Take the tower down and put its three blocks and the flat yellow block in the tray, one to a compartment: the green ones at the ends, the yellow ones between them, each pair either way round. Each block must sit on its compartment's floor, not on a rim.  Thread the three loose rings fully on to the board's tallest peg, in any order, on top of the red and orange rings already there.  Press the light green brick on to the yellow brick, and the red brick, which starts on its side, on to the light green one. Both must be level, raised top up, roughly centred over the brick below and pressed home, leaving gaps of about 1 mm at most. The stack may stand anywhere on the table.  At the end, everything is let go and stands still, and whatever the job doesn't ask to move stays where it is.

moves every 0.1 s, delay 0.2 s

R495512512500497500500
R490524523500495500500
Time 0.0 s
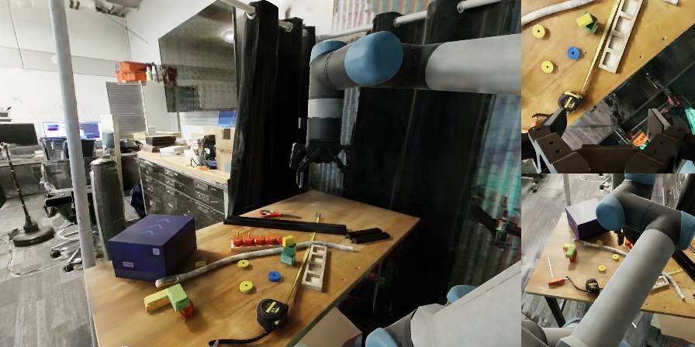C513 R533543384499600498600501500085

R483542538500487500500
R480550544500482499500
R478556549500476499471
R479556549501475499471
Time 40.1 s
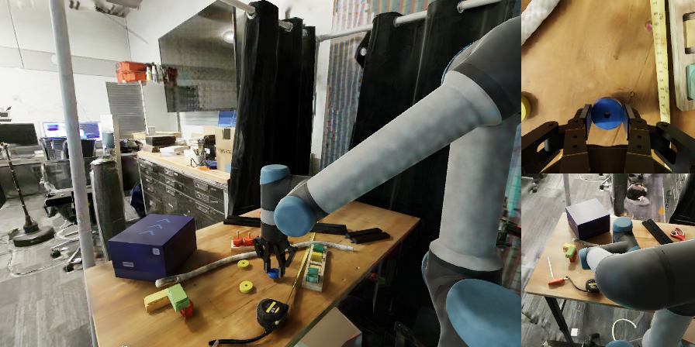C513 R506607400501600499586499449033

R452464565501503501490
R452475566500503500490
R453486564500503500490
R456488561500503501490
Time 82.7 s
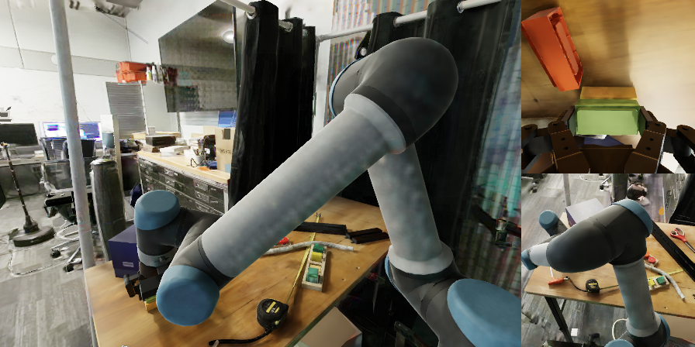C513 R433607377477591535417500444060

R497503502493500496490
R498503502491500493490
R499504502490500493490
R499504502489500491490
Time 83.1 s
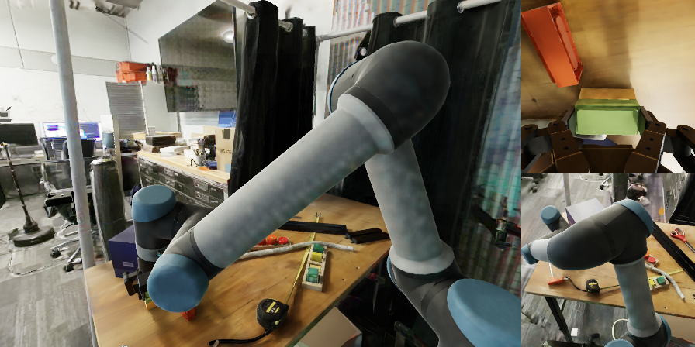C513 R432607378481594528417500444060

R499505501488500492490
R499505501488500491490
R499505501488500492490
R500505501489500492490
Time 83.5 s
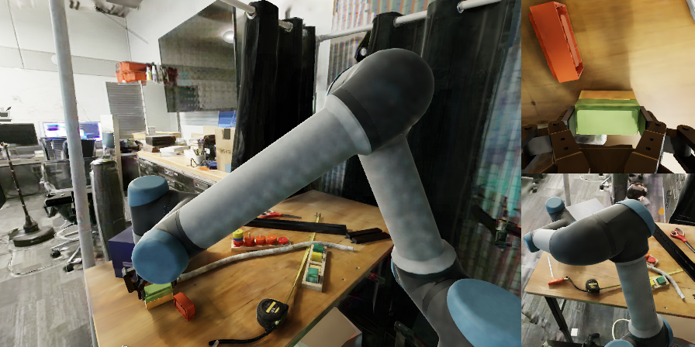C513 R432608378490599514417500444061

R500506501490500493490
R501506500493500494490
R501507500495500496490
R501506499499500498490
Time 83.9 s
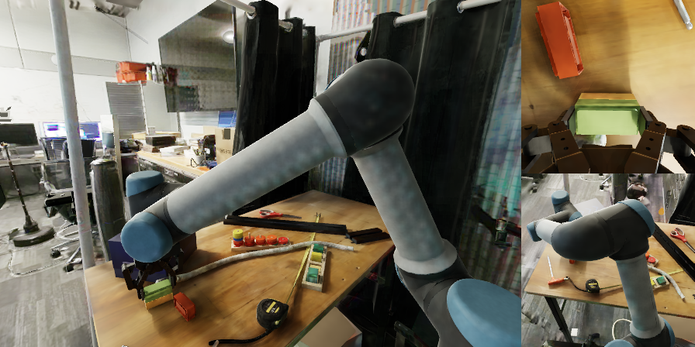C513 R431609378498600501417499444061

R501505498
R502505498
R502505499
R502505499
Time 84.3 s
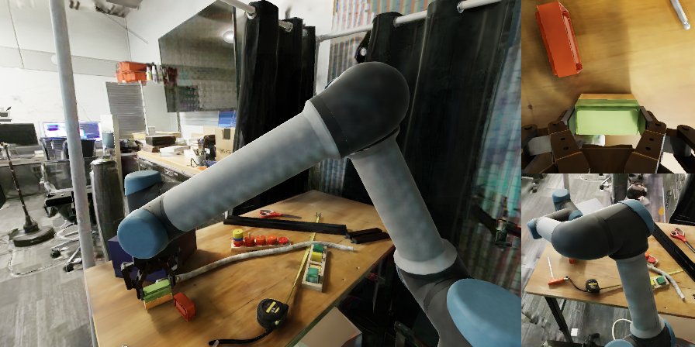C513 R431609378499600501417500444060

R502505499
R502505499
R502505499
R502505499
R502505499
R505489500500498499490
R507473502500497499490
R519465511500487500490
R529467519500478500490
R548483532500458500490
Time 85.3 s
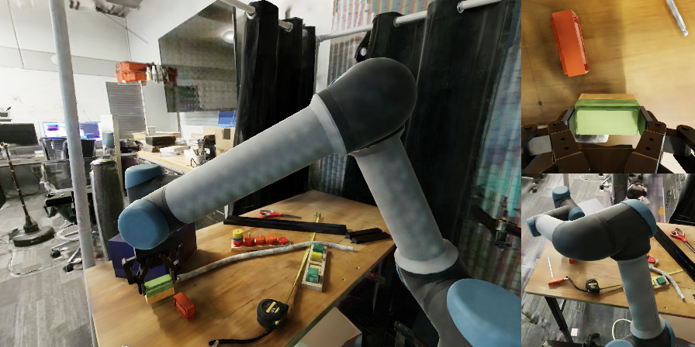C513 R434602379500600501420500440060

R556495538500446500490
R542503528500458500490
R536506524500465500490
R537512524500465500490
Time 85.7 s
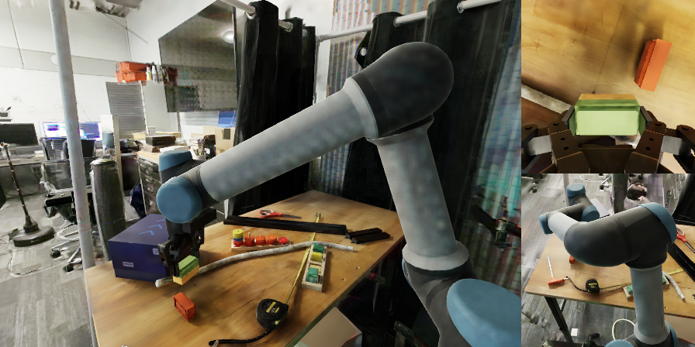C513 R452598391500600500465500406060

R539518526500465500490
R529520519500476501490
R512520507500494500490
R501518500499503500490
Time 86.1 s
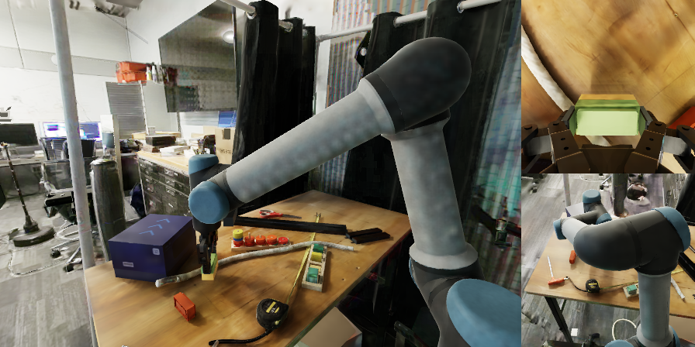C513 R463604398500600500502500400060

R495509496499507500490
R496502498500503500490
R498499499
R498499499
